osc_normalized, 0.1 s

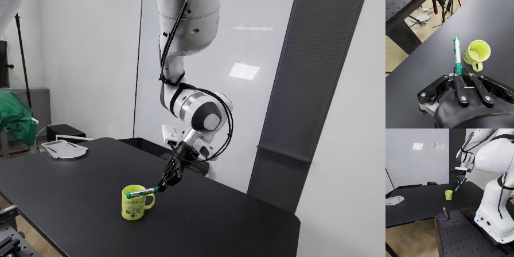R 476 -28 177, -32 35 -88, 76 65 -2, 17. Camera -19 -358 556, 86 43 -28, 48 -87 14

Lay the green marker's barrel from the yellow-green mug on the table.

[-0.021, -0.029, -0.088, 0.031, 0.027, 0.002, 0.99]
